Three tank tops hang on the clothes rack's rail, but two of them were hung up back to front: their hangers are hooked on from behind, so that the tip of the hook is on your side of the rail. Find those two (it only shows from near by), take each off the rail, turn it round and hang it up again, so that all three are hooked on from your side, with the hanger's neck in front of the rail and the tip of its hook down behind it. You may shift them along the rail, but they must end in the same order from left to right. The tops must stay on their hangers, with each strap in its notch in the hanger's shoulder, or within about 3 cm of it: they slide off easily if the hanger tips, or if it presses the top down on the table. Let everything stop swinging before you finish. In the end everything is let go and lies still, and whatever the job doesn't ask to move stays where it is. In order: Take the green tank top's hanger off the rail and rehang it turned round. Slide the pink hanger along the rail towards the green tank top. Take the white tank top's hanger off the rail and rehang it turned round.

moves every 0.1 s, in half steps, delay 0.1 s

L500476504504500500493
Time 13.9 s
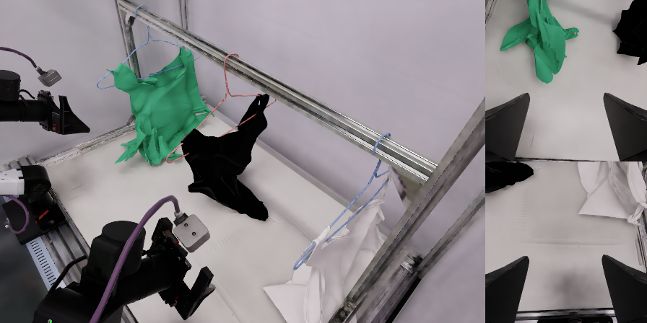C543 R486641326566546559565502424088 L389641436568541561573472438089

L500452509508502498493
L502398520519502494481
L501346527532504488486
L506312535544508489476
L511304540551512489485
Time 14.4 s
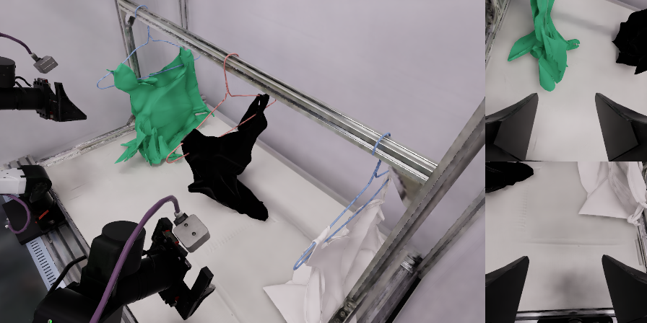C543 R486641326566546559565502424088 L389629440566537565575474439067

L518310559555512492479
L524316569558514492488
L528338590558518492492
L531356602558522492500
L525394587552524494500
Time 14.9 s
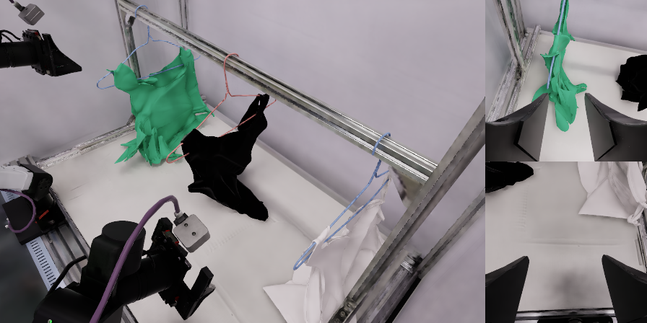C543 R486641326566546559565502424088 L390603453566520572575485436045

L521418564545524495500
L516432521538524494500
L510440494532518496500
L507450480526514497500
L503464482520508498500
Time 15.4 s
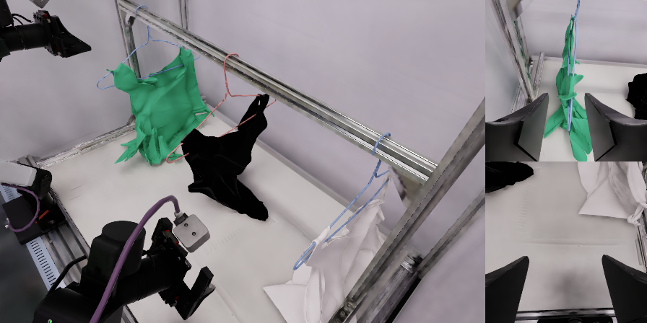C543 R486641326566546559565502424088 L393594470572508569569492428045

L501470486516506500500
L498474488516504500500
L499478489512502500500
L496484493509500500500
L499494498
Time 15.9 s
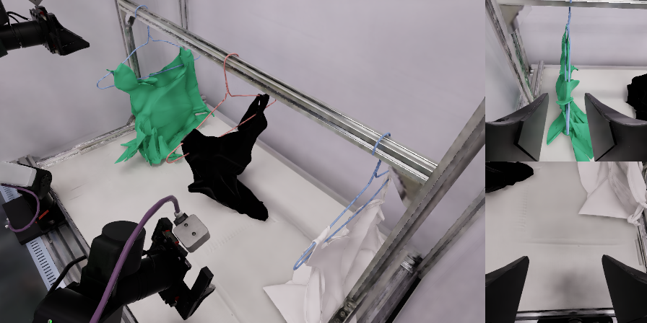C543 R486641326566546559565502424088 L394591468574503567567497426045

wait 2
L499504503
L499504503
L499504503
L499504503
L499504503
L499504503
L499504503
hold
L518514515
L537524529
L568542555
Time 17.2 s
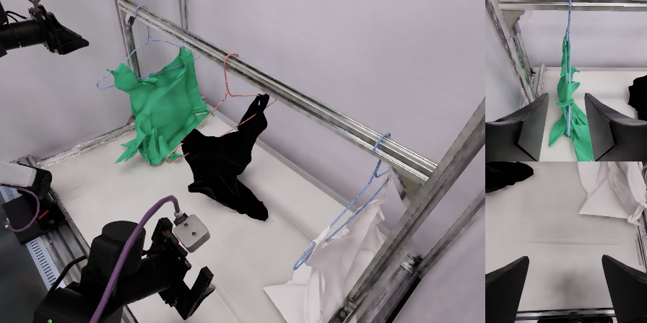C543 R486641326566546559565502424088 L395591468574502567567498426045

L591548575
L599552596504494500500
L598546603506492499500
L582526591512490498500
L570504575517492493500
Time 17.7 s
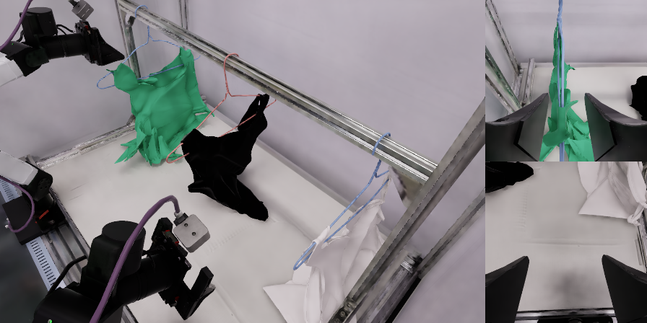C543 R486641326566546559565502424088 L414607483576510564565496424045

L550482552518494492500
L538478538517496493500
L521476520515496494500
L511468507512498493500
L506464499512500493500
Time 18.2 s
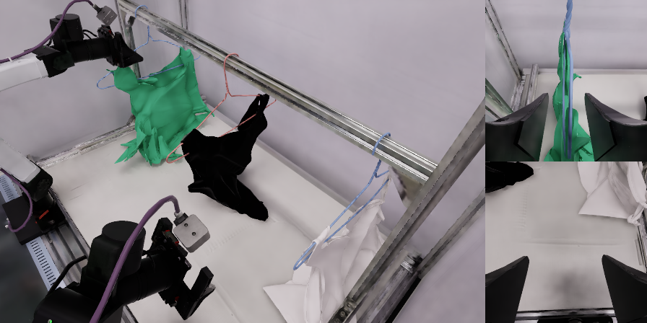C543 R486641326566546559565502424088 L422611492574508567567498426045

L505468497510500494500
L505470497509500495500
L505472497509500495500
L504476495507500496500
L502478496507500496500
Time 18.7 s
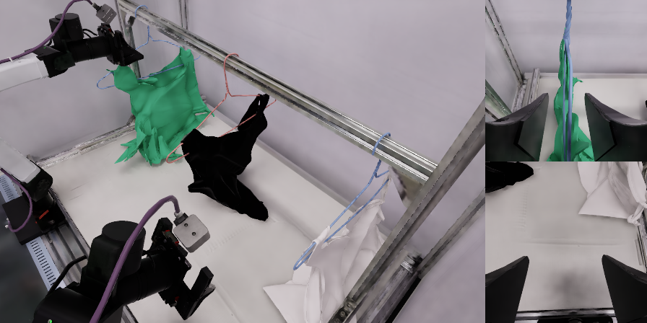C543 R486641326566546559565502424088 L422609492574506567567498426045

L501482497
L499486498
L499488498
L499492498
L499496498
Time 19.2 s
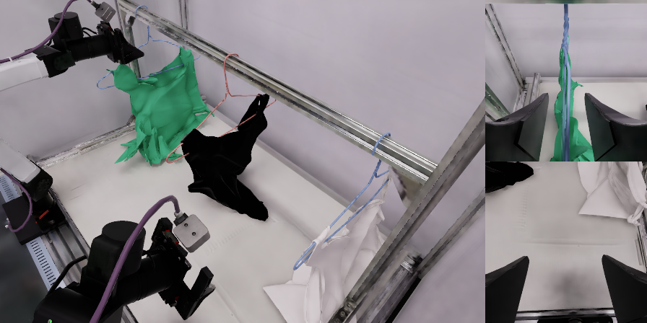C543 R486641326566546559565502424088 L423607492574503567568499426045

hold
hold
hold
L501502495498500501477
L503502494498500501477
L501500495498500501461
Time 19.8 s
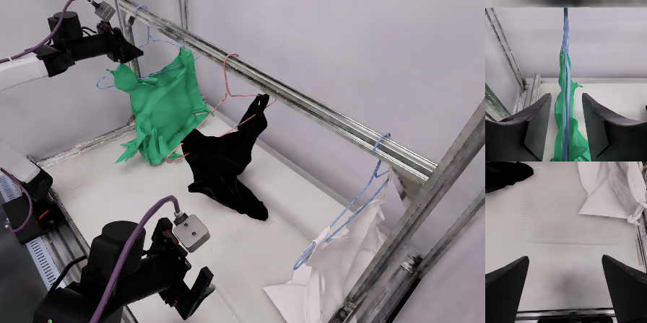C543 R486641326566546559565502424088 L423607492574502567567500426031

L500502496498500501477
L496502498498500501487
L496502498
L496502498
L496502498
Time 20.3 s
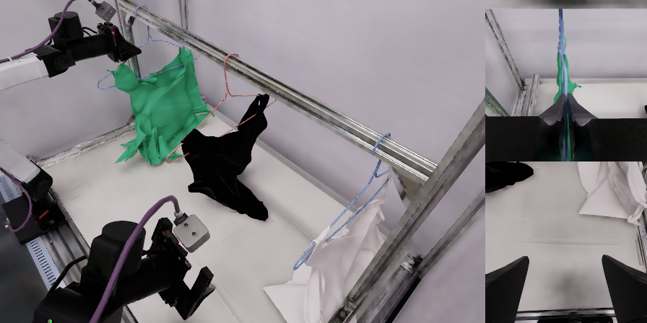C543 R486641326566546559565502424088 L424606492574502567567500426004

L497502499
hold
L497484499
L497466499
L502446499
L508432502500500496497
L514430504500502491497
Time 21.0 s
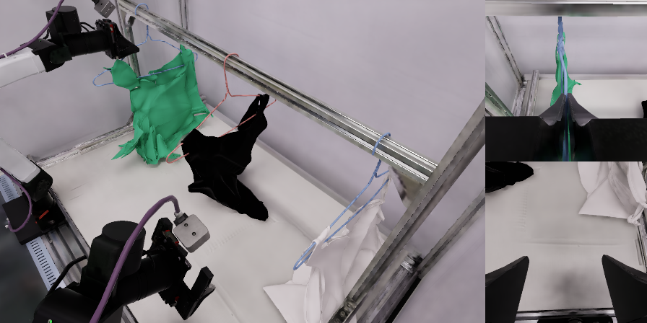C543 R486641326566546559565502424088 L423604491574507567567499426004

L515434503499504487497
L523446500491510480497
L531452498484514472497
L546458499475522468497
L557468499468528465497
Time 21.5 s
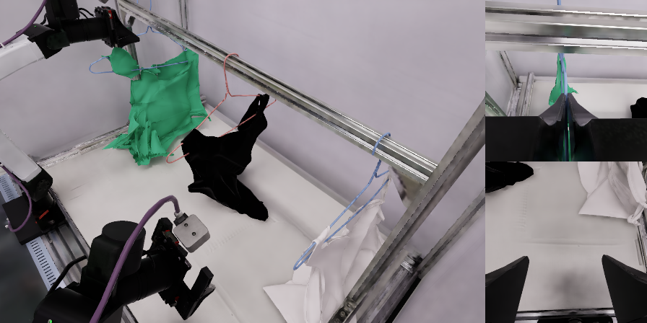C543 R486641326566546559565502424088 L425596491576507565566491425004

L566482503460528466497
L568494507455526466497
L563502497453522467497
L557506486455516466497
L553512472454512464497
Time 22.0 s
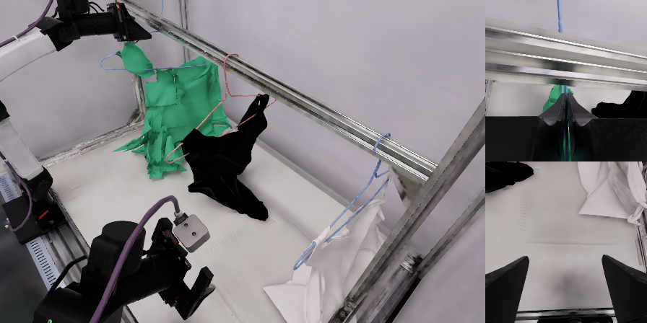C543 R486641326566546559565502424088 L435595491583508554554464423004

L551520464452508461497
L555538455448506458497
L548540452447502456497
L539522452455496454497
L533502458465492451497
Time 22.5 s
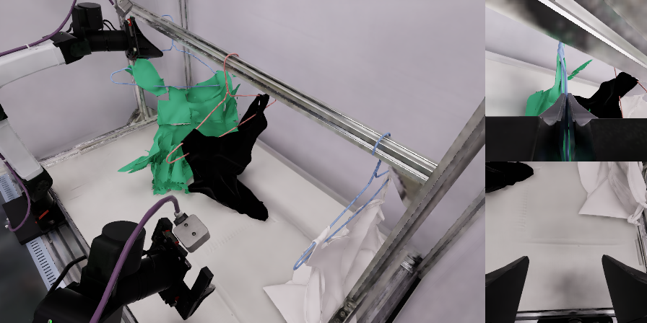C543 R486641326566546559565502424088 L443607483586514548545435439004

R496494509503496501500 L522484462475488452497
R492488518505490501500 L511474464483488454497
R481468543512478505493 L486464455490490462497
R471450565517468506493 L463456443495492466497
R457420594526454506488 L437454426498496471497
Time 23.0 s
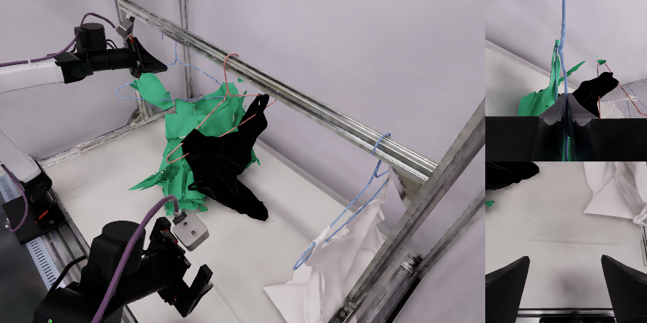C543 R484641328562547562569505427085 L446612474586509551537420452004

R446398611532444504492 L424454412500500477497
R431382620539434503487 L416460410504506484497
R419372620542428501491 L415472415508510493497
R409364614544424500486 L419476431521514504497
R403358608546422499491 L422476441535516512497
